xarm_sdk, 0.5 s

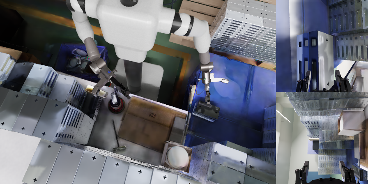R 273 51 403, 50 86 1, 1 0 -100, 69. L 76 591 99, 82 33 -47, 52 -7 85, 56. Camera 537 180 1288, -32 -8 -94, -26 97 0
right.set_servo_cartesian([272.7, 51.3, 403.4, -89.4, -0.5, -30.3])
right.set_gripper_position(832)
left.set_servo_cartesian([76.3, 591.2, 99.2, 119.1, -13.3, 104.8])
left.set_gripper_position(683)

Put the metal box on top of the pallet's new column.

right.set_servo_cartesian([272.7, 51.4, 403.5, -89.4, -0.5, -30.3])
right.set_gripper_position(850)
left.set_servo_cartesian([59.3, 593.4, 123.2, 119.3, -13.3, 104.7])
left.set_gripper_position(691)
